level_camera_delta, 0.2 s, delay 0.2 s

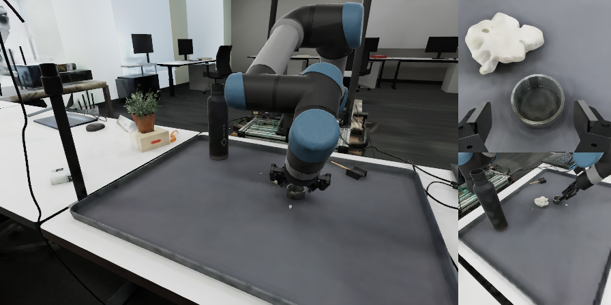R 172 345 575, 13 73 67, 96 7 -26, 64. Camera 398, 0 40 92, 100 1 0

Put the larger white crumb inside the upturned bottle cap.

R488483481442512517501
